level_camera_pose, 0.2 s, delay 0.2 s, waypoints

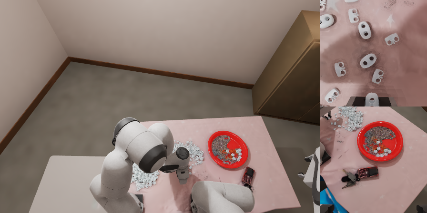R 642 829 227, -24 95 21, 66 0 75, 78. L 102 1164 307, 1 100 -2, 13 -2 -99, 12. Camera 1199, -2 82 57, 100 2 0
R661707307476595521566500575078 L526791327501600498513498401012

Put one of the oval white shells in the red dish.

R660707307476595521567500574078 L556782330500600499514499401009
